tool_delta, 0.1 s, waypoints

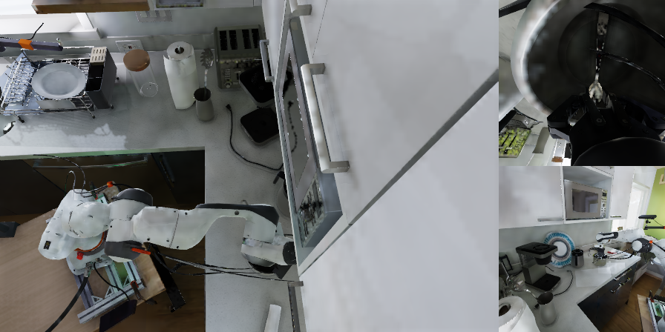R 42 1272 310, -28 91 30, -65 5 -76, 33. Camera 1315, 1 89 46, 100 -1 0

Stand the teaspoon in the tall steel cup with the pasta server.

R489498476500500500467
